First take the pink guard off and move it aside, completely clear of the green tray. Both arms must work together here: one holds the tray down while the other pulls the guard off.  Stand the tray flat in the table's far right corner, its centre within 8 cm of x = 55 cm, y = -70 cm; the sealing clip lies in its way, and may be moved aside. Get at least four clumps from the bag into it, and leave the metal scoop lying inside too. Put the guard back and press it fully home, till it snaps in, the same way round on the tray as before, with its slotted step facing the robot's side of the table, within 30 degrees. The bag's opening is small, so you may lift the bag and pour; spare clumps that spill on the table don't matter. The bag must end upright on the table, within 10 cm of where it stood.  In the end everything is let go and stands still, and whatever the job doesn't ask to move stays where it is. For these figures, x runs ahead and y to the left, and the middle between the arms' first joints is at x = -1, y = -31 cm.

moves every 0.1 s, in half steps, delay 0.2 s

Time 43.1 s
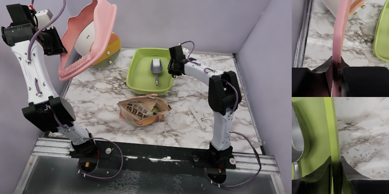C558 R549688412516570570596505473013 L411624386504565576598482511009

R594432492518488520490 L620546499498516522492
R588436496520488520490 L621558509499510528492
R589438502524486520490 L605564525501502532492
R593440506526488520490 L579578551503490534492
R597440507528488520490 L563590571503482534492
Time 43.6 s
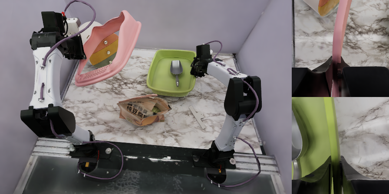C558 R577686405519573565595504469013 L436635386509569571600494493009

R599438511532488517490 L554596583505478534492
R598438515533488515490 L552604592505476534492
R596440517533486513490 L554608589507476534492
R594444522535486513490 L554604585509476533492
R595454526535486511490 L550602586515474533492
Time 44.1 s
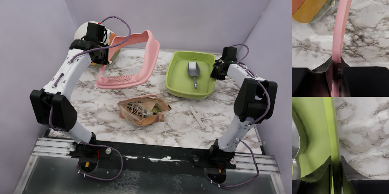C558 R605687400521575563593505463013 L452656399495572569599514493009

R597464529535484511490 L548602584519474534492
R590480536533484511490 L538604585525470534492
R584492541533482511490 L530606586529468534492
R560502545533482507490 L515604575531468531492
R544510544530484503490 L504600566533468527492
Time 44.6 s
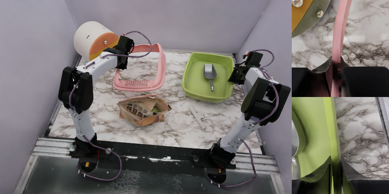C558 R629690395520575563591510460013 L464680414476567571594534500009

R520508546530484499490 L496580547530474519492
R510510543528486497490 L493568529527478512492
R502498540526486496490 L491548511521482508492
R499494536524488494490 L492536505516486505492
R497490534522488496490 L494520499512488505492
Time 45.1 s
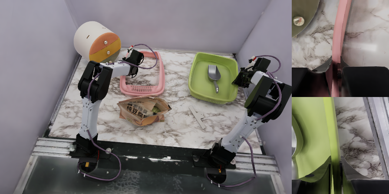C558 R635695396516572567591515462013 L465701423463557574589543511009

R497488532522488496490 L493514495509490505492
R499488530520488496490 L491510491507490505492
R499488530520488496490 L491508489505490506492
R499488530520490496490 L491508487505490508492
R501488528518492494490 L489508487503490508492
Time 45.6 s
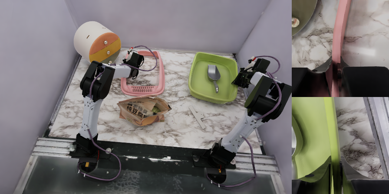C558 R635696397516571569592515463013 L466702425463554576590542514009

R502488524514494497490 L491508487503490506492
R504488518510496497490 L493506493503492506492
R503488514508498497490 L491502495502494504491
R505488510 L494502497
R505488506 L494502497
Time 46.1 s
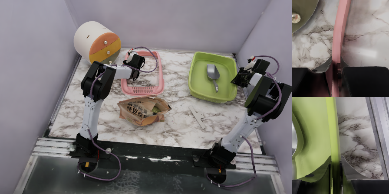C558 R635696399514567573593516468013 L465703423460552575589543518009

R505490506 L494502497
R504490504 L494502497
R502490504 L494502497
R502492502 L494504497
R502492502 L494504497
